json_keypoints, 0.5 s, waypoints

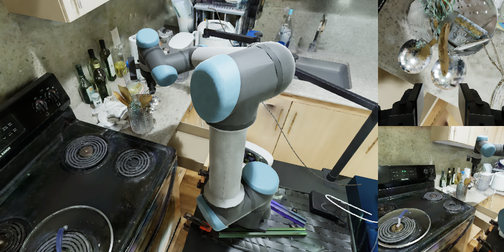R 317 496 464, 29 18 -94, 82 46 34, 30. Camera -482 92 1109, 68 20 -71, 28 -96 0
{"arm": {"points": [281.7, 474.7, 576.5, 295.9, 484.8, 455.2, 337.1, 507.9, 472.3]}}

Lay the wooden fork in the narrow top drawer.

{"arm": {"points": [265.4, 554.5, 512.8, 300.6, 518.6, 400.9, 341.8, 541.7, 417.8]}}
